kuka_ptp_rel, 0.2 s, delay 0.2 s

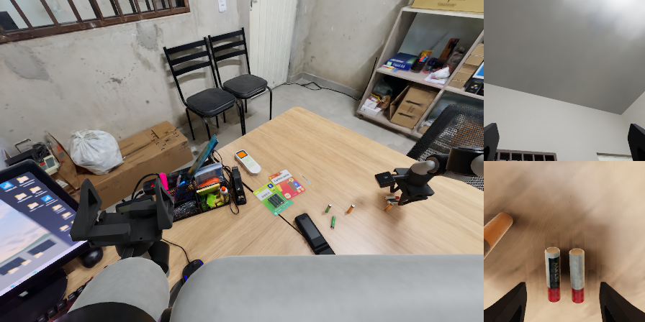R joints -31 69 -46 -80 -14 -2 -59, 441 -459 28, -1 0 -100, 100 -3 -1, 50. L joints 52 19 22 -141 9 -79 -3, 239 241 372, 26 -18 95, 19 -95 -23, 89. Torso joints 607. Base. Camera 64 61 602, 70 2 -72, 0 -100 -2

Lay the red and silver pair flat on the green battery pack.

R: PTP_REL {A1 0.34, A2 -0.65, A3 0.22, A4 0.65, A5 -0.39, A6 0.00, A7 0.11}
R: GRIP(50.1)
